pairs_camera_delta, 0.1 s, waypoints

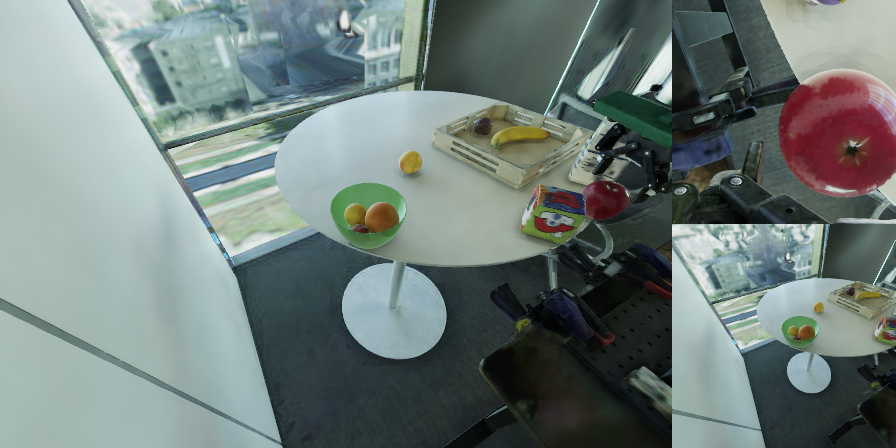R 559 -72 535, 7 69 72, -13 -71 69, 88. Camera 448, -8 -70 -71

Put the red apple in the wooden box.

position x=+3 y=+25 z=+28 rotation rx=-0.7 ry=-0.4 rz=-0.6 grip=-1
